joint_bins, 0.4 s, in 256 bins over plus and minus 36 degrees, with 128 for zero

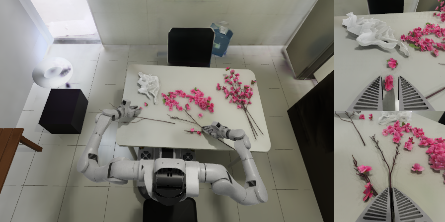R joints -117 -50 23 -123 14 -33 54, 428 -270 24, 46 52 -72, 81 -58 10, 4. L joints 85 51 -2 -111 -44 56 -25, 570 244 47, 58 -47 -66, -52 -84 14, 37. Camera -183 28 1367, 49 -1 -87, 3 -100 2

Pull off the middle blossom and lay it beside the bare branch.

128 128 128 128 128 128 128 0 129 135 113 120 119 141 124 63
